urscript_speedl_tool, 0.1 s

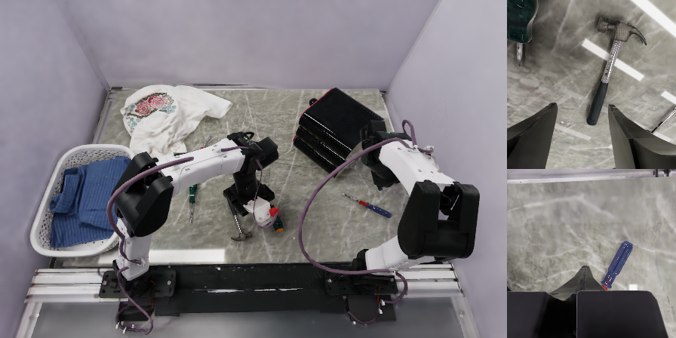R 424 750 390, 73 68 1, 1 0 -100, 0. L -7 776 333, 15 94 -31, -83 -5 -55, 56. Camera 860, 2 86 50, 100 -2 0

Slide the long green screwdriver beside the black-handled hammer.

speedl(in_tool([0.012, -0.047, 0.010, 0.32, 0.21, -0.27]), a=5) # right
rq_move(254) # right
speedl(in_tool([-0.114, 0.063, -0.033, 0.08, -0.07, -0.35]), a=5) # left
rq_move(81) # left
